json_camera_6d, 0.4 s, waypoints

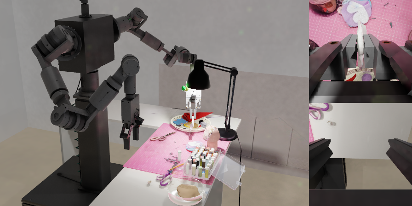R -94 169 1463, 0 94 34, -34 32 -88, 74. L 225 77 2087, -4 99 -13, -100 -3 8, 8. Camera 922, 0 -94 -34
{"right": {"position": [-0.094, 0.169, 1.463], "rotation": [0.940, 0.115, -0.320, -0.340, 0.322, -0.883], "gripper": 0.074}, "left": {"position": [0.225, 0.077, 2.087], "rotation": [-0.077, -0.133, -0.988, -0.996, -0.026, 0.082], "gripper": 0.008}}

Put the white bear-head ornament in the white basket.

{"right": {"position": [-0.094, 0.169, 1.463], "rotation": [0.940, 0.116, -0.320, -0.341, 0.322, -0.883], "gripper": 0.074}, "left": {"position": [0.248, 0.016, 2.176], "rotation": [0.088, -0.056, -0.995, -0.988, 0.124, -0.094], "gripper": 0.000}}
